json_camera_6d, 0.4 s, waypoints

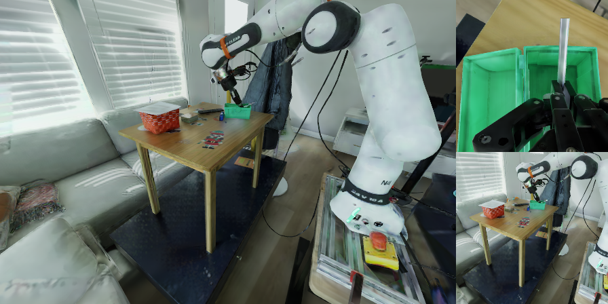R 72 -237 876, 50 75 43, -4 51 -86, 7. Camera 302, 1 -86 -52
{"arm": {"position": [0.072, -0.237, 0.876], "rotation": [0.865, -0.414, -0.285, -0.039, 0.511, -0.859], "gripper": 0.007}}

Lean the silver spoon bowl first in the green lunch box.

{"arm": {"position": [0.072, -0.236, 0.878], "rotation": [0.864, -0.409, -0.294, -0.048, 0.515, -0.856], "gripper": 0.003}}
